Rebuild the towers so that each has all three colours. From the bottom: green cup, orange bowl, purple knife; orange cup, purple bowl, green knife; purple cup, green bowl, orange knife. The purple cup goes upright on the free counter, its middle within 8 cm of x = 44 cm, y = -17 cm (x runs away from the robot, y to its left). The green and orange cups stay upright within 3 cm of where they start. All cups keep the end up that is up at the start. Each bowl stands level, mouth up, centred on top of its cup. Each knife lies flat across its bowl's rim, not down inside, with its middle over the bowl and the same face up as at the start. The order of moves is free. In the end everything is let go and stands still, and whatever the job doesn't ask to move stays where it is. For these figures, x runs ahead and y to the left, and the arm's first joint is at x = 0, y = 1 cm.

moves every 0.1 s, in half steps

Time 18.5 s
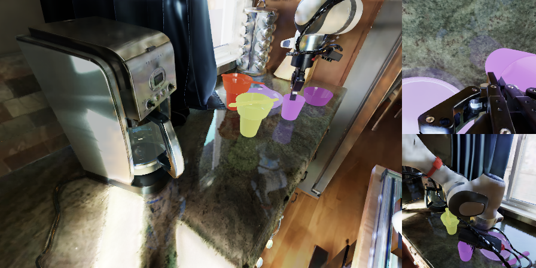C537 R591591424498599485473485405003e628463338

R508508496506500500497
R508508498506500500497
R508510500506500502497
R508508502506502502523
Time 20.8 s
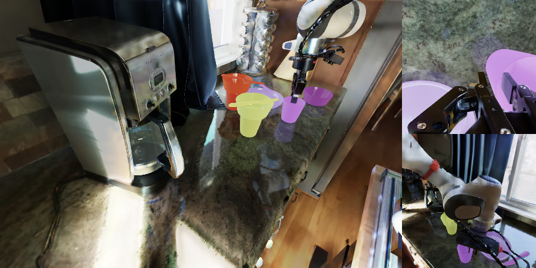C537 R592592424497599488472488405026e629463337

R470398488500488500500
R444384467502480500500
R425402451504476500507
R419424441504474500507
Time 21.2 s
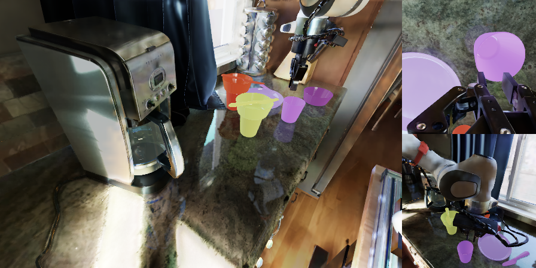C537 R586578422498600490479490403028e631460329

R423444441502474498505
R453470457500482498500
R455476457500482498500
R453476455500482500500
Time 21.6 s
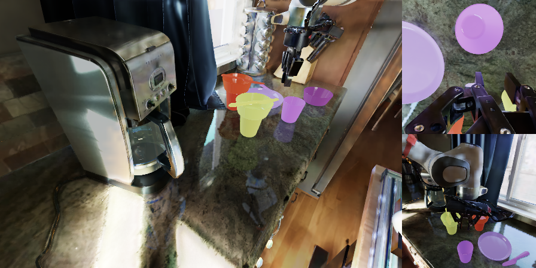C537 R575570414499600493491493401033e631458323

R441470447502478500500
R453474457502482500500
R451472453502480500500
R449472451502478500500
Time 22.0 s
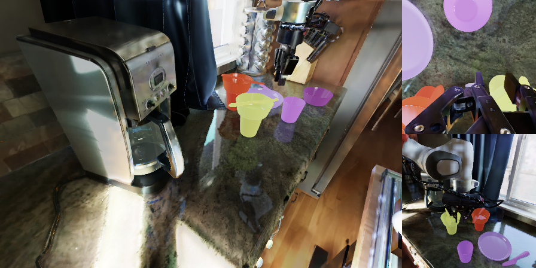C537 R566566408499600496500496400033e631458319

R439470445502476500500
R453478457500480500500
R451476455500480500500
R447476455500480500500
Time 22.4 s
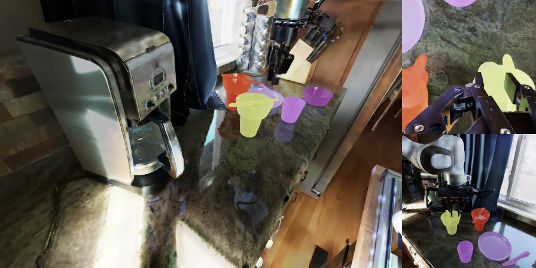C537 R559563402499600497509498400033e632457317

R441474451502478500500
R449476459500480498500
R456478465500484498500
R462480472498486500500
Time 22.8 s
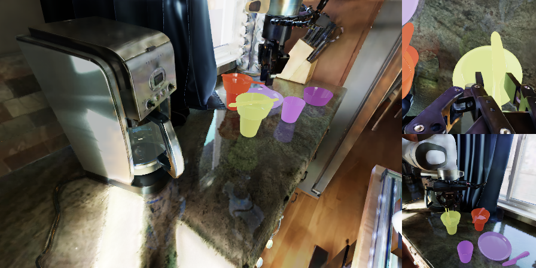C537 R551561394500600500519500402033e632457314

R464482476498490500500
R466482478498490500500
R470484480498492500500
R474484484498494498500
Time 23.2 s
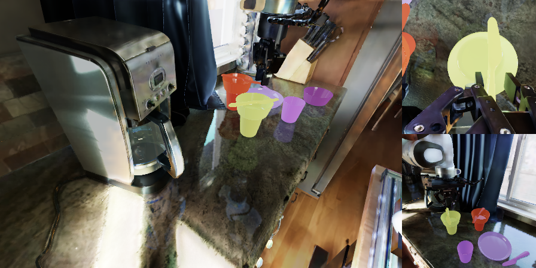C537 R547559392499600501522501403033e631457314

R476486486498494498500
R478486488496494498500
R478488488496494500500
R478488488
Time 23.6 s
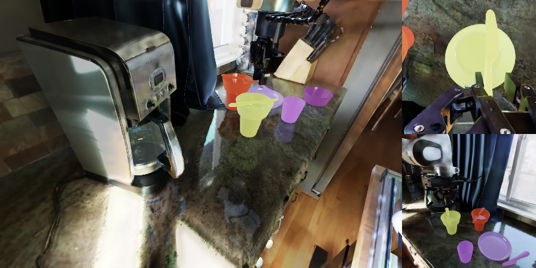C537 R544558390499600501525501403033e631457313

R482490490
R486492494
R488492496
R490494496
R490494496
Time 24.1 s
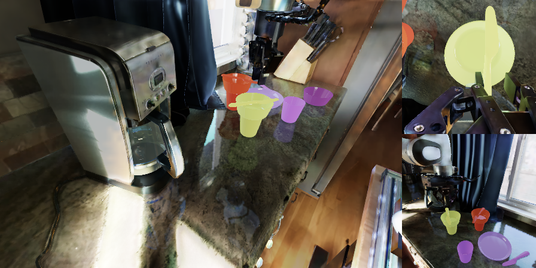C537 R543558389499600501526502403033e631457313

R490494496
R490494498
R490498500
R492502500
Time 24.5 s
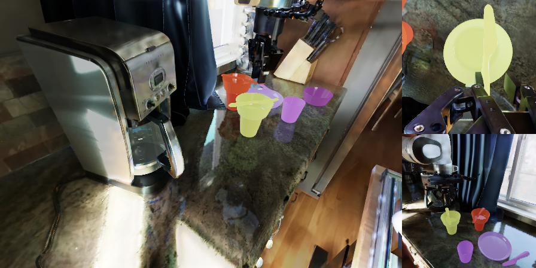C537 R543556389500600501526501404033e631457313

R494504502
R496504500
hold
hold
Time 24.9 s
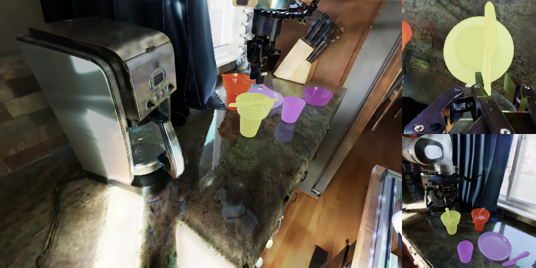C537 R542557389499600499526499403033e630457315

hold
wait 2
R502528500
R500556498
R500582500
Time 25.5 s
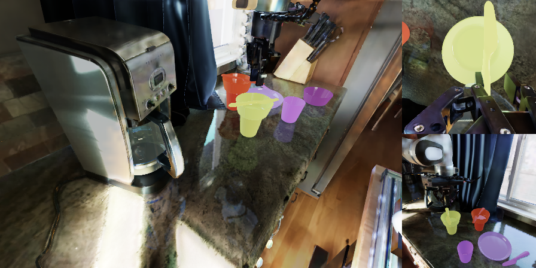C537 R542560388500600498526498403033e629458316

R498600500
R498596502
R500588504
R500560504506498500500
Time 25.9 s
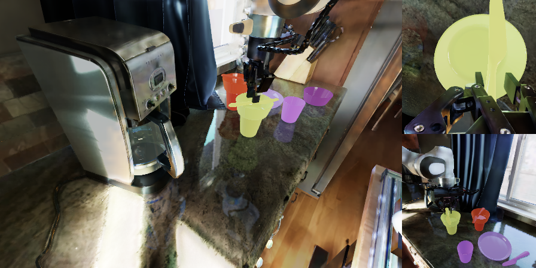C537 R541573388500600497526497403033e626459320

R502536504506498500500
R502518506508498500500
R502508506508498500500
R504506506508500500500
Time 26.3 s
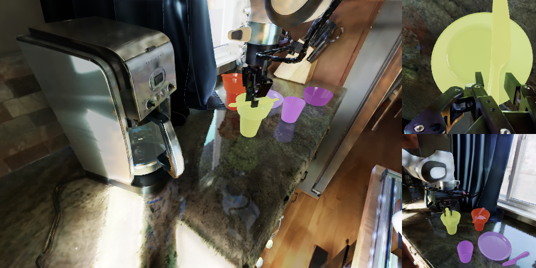C537 R541576388500600496526497404033e625459321

R504506506508500500500
R504506506508500500467
R506506504506500500467
R504504500504500500470
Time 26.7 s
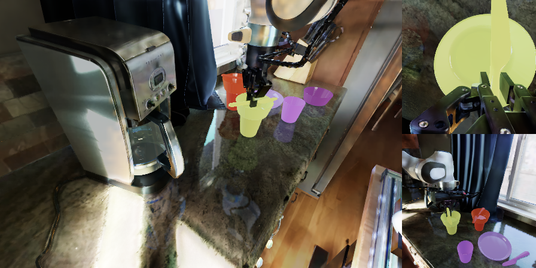C537 R541577389500600499527499404018e625459321

R504500498502500500479
R502498498502502500484
R504500498500502500484
R502500498500500500484
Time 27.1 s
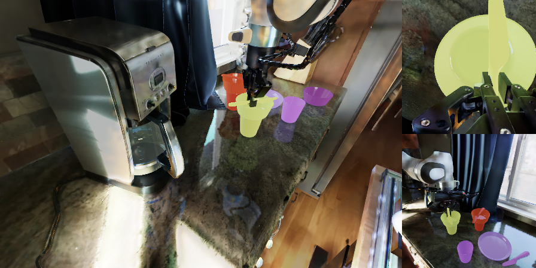C537 R541577389500600500526500404016e625459321

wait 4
R500484500
R500470500
R500434500
R502404498
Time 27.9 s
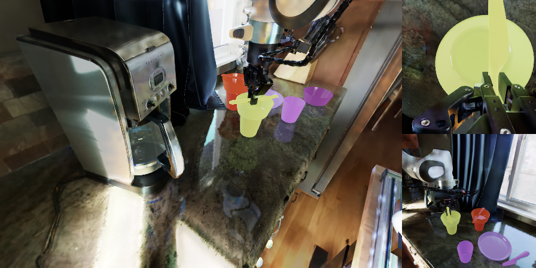C537 R542573389500600501526501404016e626458319

R500416498
R498440498
R498470496
R496490496
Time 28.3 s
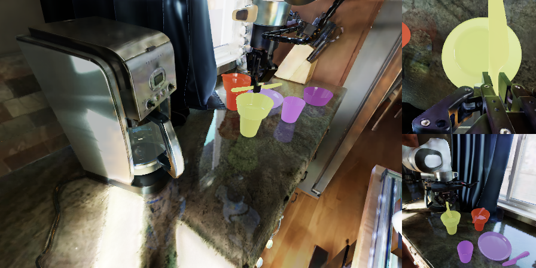C537 R542565389500600502526502404016e629457315

R496496498494500500490
R494496500
R492496502
R494498502
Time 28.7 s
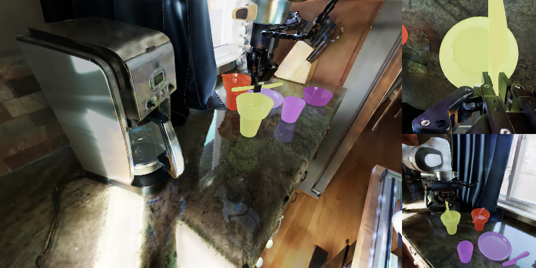C537 R542564388500600501526501403016e629458316

R496502504
R498504504
R500502504
hold
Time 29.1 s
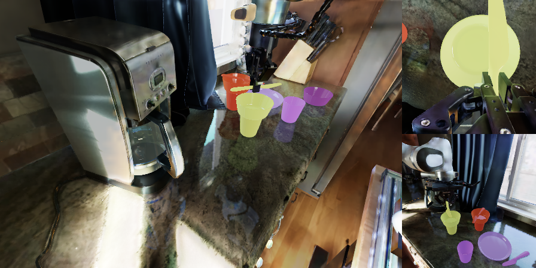C537 R541564389499600500526500404016e628458316

hold
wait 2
R524494516500506500490
R548488533500514500490
R567484547500520500490
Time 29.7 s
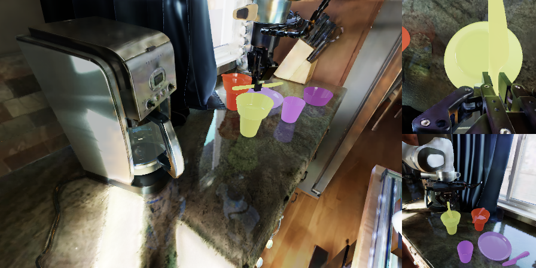C537 R544564392500600499523499403016e629458317

R579486553500524500490
R583490553502526500490
R585494549502526500490
R585500545502530500490
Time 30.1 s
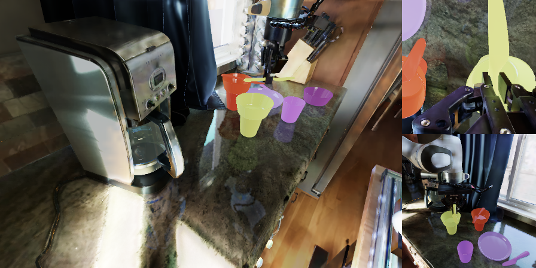C537 R556563402499600499511499401016e631457317

R587504543502532500490
R587508543502534500490
R585510543502536500490
R583512545504536500490
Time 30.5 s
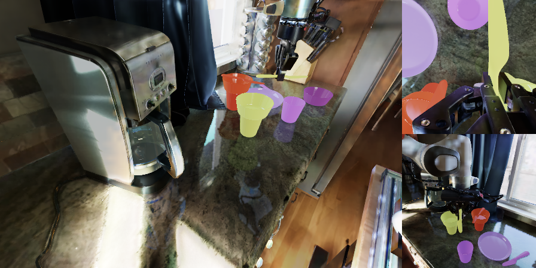C537 R567564409500600498499498400016e632457318

R581512547504538500490
R579514549504538500490
R577518551504538500490
R575522555506538500490
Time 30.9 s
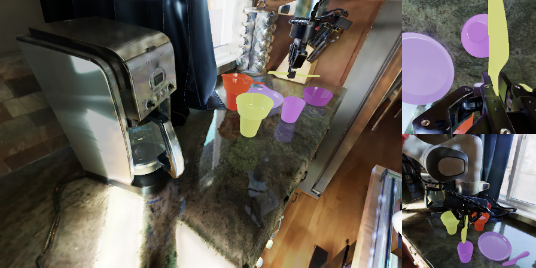C537 R581565418499600498480498402016e634457320

R575526557506540498490
R573528559504540498490
R573528559504540498490
R573526563504538498490
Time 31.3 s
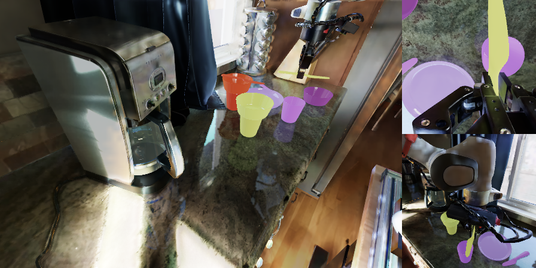C537 R593568425499600498462498407016e634458323

R571526565506538498490
R571526567504538498490
R571528567504538498490
R569530569504538498490
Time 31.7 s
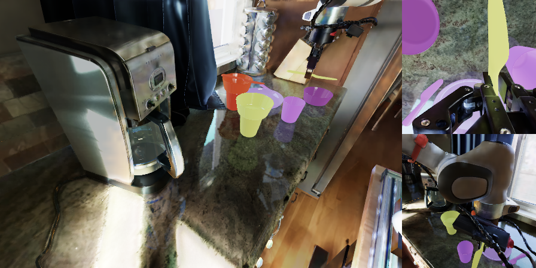C537 R605571434499600499447498415016e635459328

R569532569504538498490
R567534567504538498490
R565536567504538498490
R565536567502536498490
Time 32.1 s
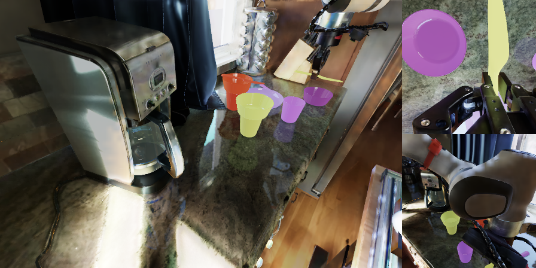C537 R615575441499600499435499424016e634461334

R565542567502536498490
R565546569502534498490
R565548567504534498490
R555556561504530498490
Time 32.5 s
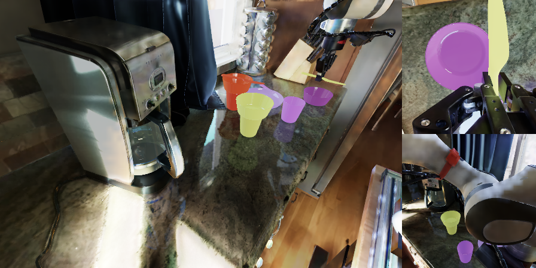C537 R627581450499600499423498436016e634464343

R543558551504526498490
R531556542502522498490
R520550534502520498490
R516540530504518498490
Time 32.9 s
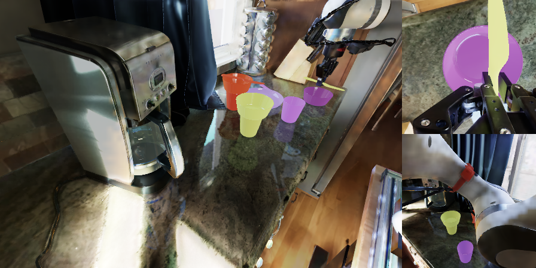C537 R633588455499600499418498443016e634468350

R512530524504514498490
R508526518504512498490
R504522514504508498490
R500522510504508498490
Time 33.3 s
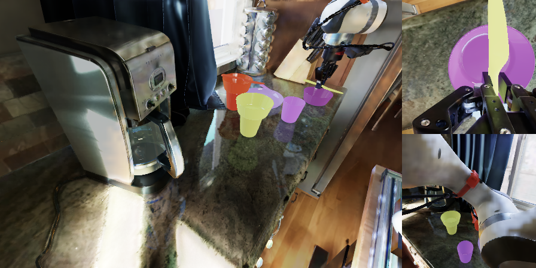C537 R634592457499600499416498445016e634470352

R500524508504506498490
R498526508504506498490
R498524506504506498490
R498518506502506498490
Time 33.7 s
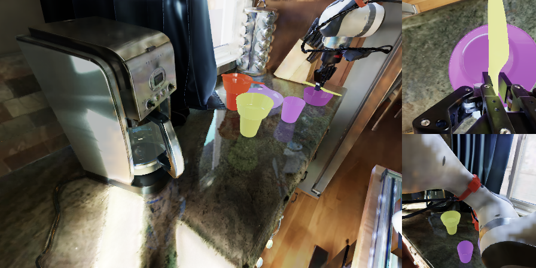C537 R634595457499600499416498446016e633471354

R498512504502504498490
R498506506504504498490
R498504506504504498490
R498504506504504498490
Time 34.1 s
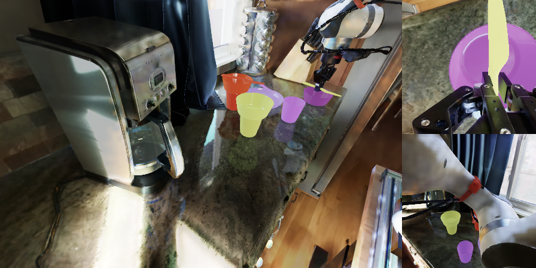C537 R634595457499600499416499446016e633471354

R498506502
R498506500
R498504498
R498502496
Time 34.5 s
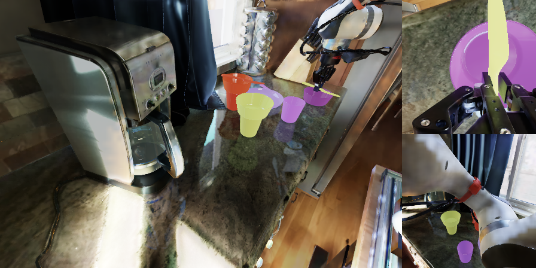C537 R634596458499600500415500448016e633471354

R498500496
R500500496
R502498496
R504498496
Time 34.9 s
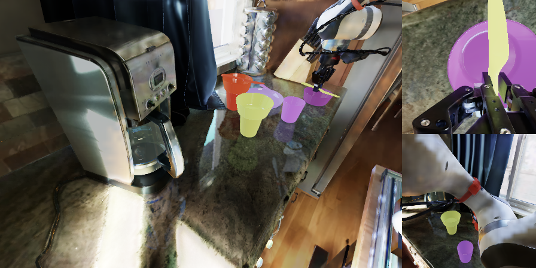C537 R633596458499600500415500448016e633471354

R504498498
R502496498
R502496498
R502496498
R502496498
R502496498
R502496498
hold
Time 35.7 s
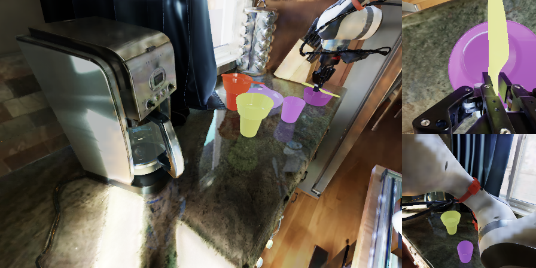C537 R634596458500600501415500447016e633471354

hold
hold
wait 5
R502506498
R504510494
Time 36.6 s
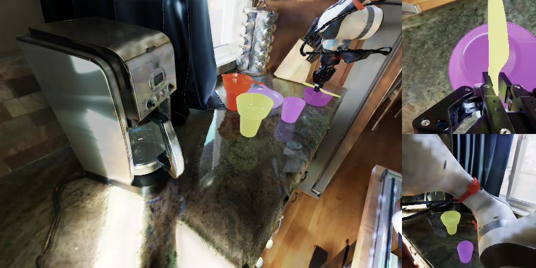C537 R634596457500600500415500448016e633471354

R502510494500500500517
R502508498500500500517
R500504502500500500517
R500502504502500500509
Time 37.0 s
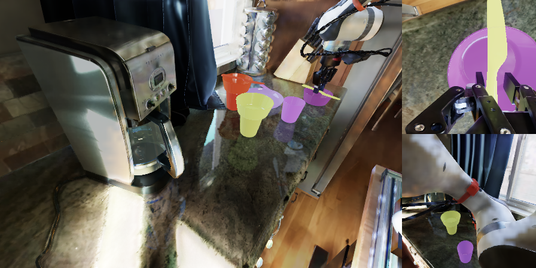C537 R634597456500600500415500448032e633471354

hold
hold
hold
hold
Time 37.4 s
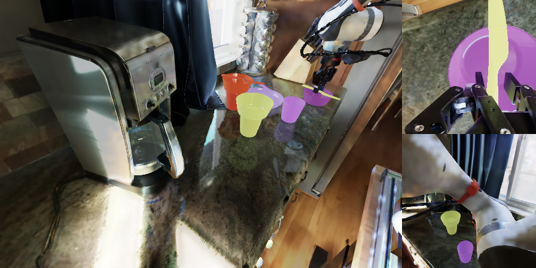C537 R634597457500600501415500448033e633471354

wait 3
R490466494498498502500
R482430488
R460418473496496504500
R439418457494496504500
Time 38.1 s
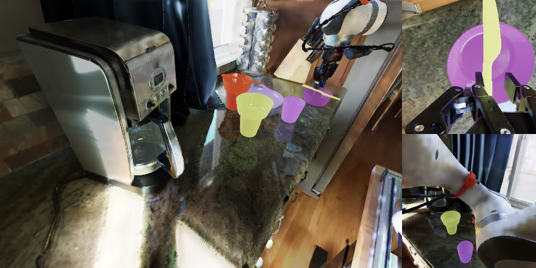C537 R632590456499600501415500447033e633469350

R425430445494496506500
R439454451494496504500
R439466445494496504500
R437470443492496504500
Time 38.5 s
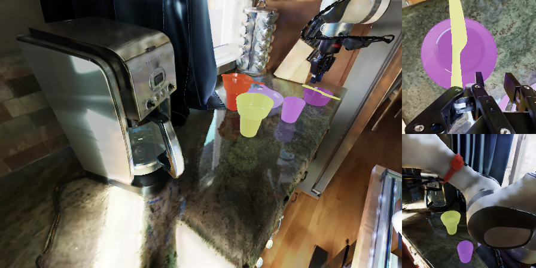C537 R623583451496600500417497445033e633465344

R427468437492496504500
R439472449494496504500
R437470445494496504500
R435470441492496506500
